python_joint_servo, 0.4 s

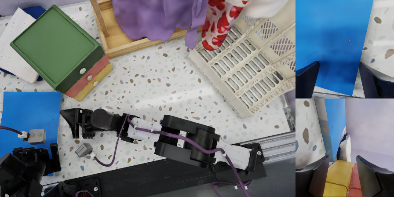R joints 63 138 78 47 -18 -93, 274 269 59, 16 97 -21, 5 20 98, 53. L joints 26 35 18 -41 4 33, 144 380 32, 51 16 -85, -7 -97 -23, 74. Camera 147 -4 758, 18 -3 -98, -21 -98 0
right.servo_j([1.095, 2.408, 1.368, 0.821, -0.306, -1.631])
right.gripper.move(0.053)
left.servo_j([0.454, 0.617, 0.321, -0.715, 0.075, 0.569])
left.gripper.move(0.074)

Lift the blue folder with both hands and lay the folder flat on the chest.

right.servo_j([1.102, 2.406, 1.367, 0.818, -0.300, -1.626])
right.gripper.move(0.054)
left.servo_j([0.570, 0.670, 0.329, -0.651, 0.159, 0.689])
